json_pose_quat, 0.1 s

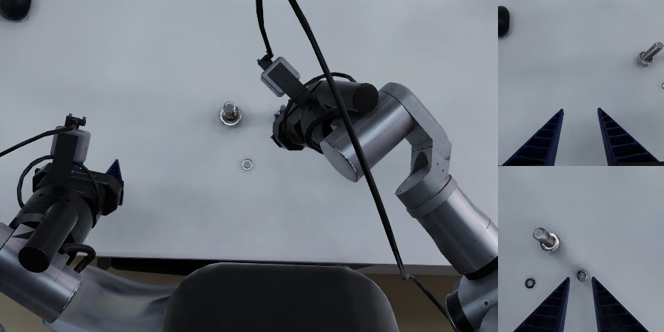R 426 -55 70, 35 40 -84, 75 -66 0, 32. L 324 226 119, 65 -12 -75, -18 -98 0, 48. Camera 132 -5 1137, 18 0 -98, 3 -100 0
{"right": {"position": [0.426, -0.055, 0.070], "rotation": [0.115, -0.876, -0.394, -0.254], "gripper": 0.032}, "left": {"position": [0.324, 0.226, 0.119], "rotation": [0.033, 0.931, -0.083, 0.354], "gripper": 0.048}}

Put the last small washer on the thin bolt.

{"right": {"position": [0.410, -0.044, 0.090], "rotation": [0.121, -0.869, -0.405, -0.257]}, "left": {"rotation": [0.032, 0.931, -0.083, 0.354], "gripper": 0.049}}
